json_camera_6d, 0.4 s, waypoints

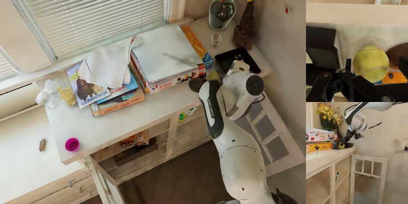R 303 -100 1095, -9 -13 99, -90 42 -3, 77. Camera 979, -1 -45 -89
{"arm": {"position": [0.303, -0.100, 1.095], "rotation": [0.416, 0.895, 0.160, -0.905, 0.425, -0.027], "gripper": 0.077}}

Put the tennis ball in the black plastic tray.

{"arm": {"position": [0.299, -0.114, 1.120], "rotation": [0.400, 0.899, 0.179, -0.911, 0.411, -0.030], "gripper": 0.077}}
